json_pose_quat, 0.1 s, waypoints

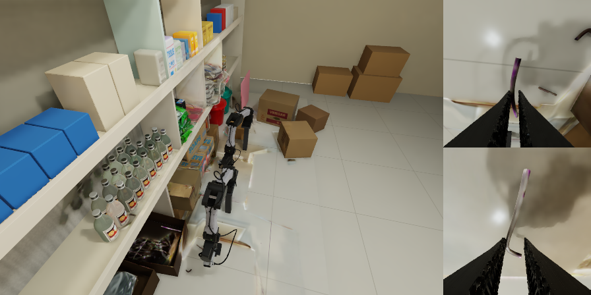R 80 2 45, 0 1 -100, 1 -100 -1, 31. L 11 733 85, 0 -4 -100, 100 8 -1, 14. Camera -180 1265 1370, 19 -75 -64, -97 -25 0
{"right": {"position": [0.080, 0.002, 0.045], "rotation": [0.004, -1.000, -0.003, 0.001], "gripper": 0.031}, "left": {"position": [0.011, 0.733, 0.085], "rotation": [0.013, 0.679, 0.734, -0.016], "gripper": 0.014}}

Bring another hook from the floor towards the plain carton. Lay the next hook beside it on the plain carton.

{"right": {"position": [0.095, -0.055, 0.101], "rotation": [-0.002, -1.000, -0.002, 0.003], "gripper": 0.000}, "left": {"position": [0.046, 0.671, 0.166], "rotation": [0.002, 0.719, 0.695, -0.006], "gripper": 0.000}}
